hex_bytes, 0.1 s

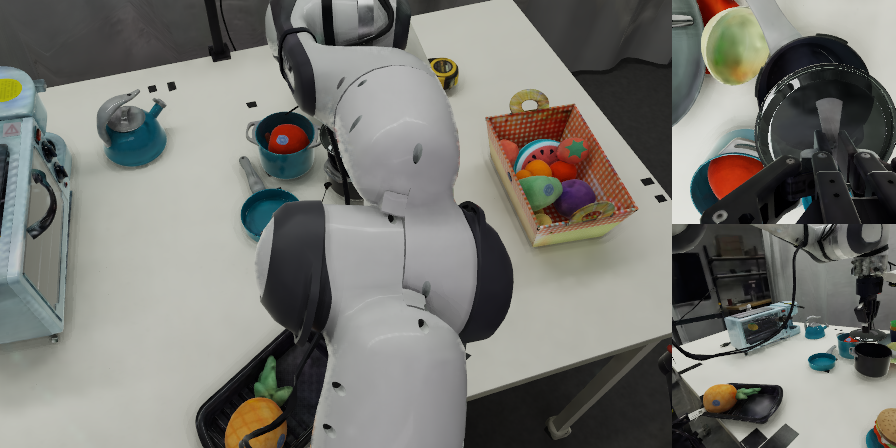R 29 766 735, -3 100 -1, 23 0 -97, 12. Camera 926, 0 82 57, 100 0 0

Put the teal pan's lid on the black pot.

825801849800800800FFF
